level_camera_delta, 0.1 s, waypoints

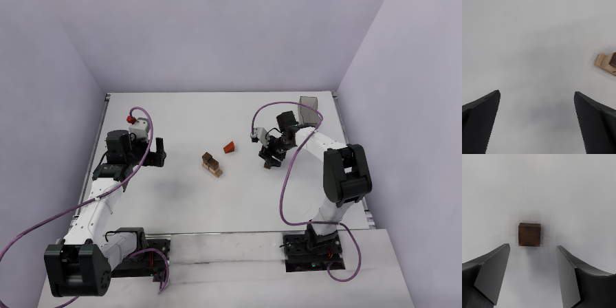R 185 896 510, -46 88 15, 28 -2 96, 55. L -263 784 466, 22 57 79, 97 -8 -21, 91. Camera 952, 2 86 51, 100 -3 0

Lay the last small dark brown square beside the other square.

R497515495497501502501 L500500500500500500500
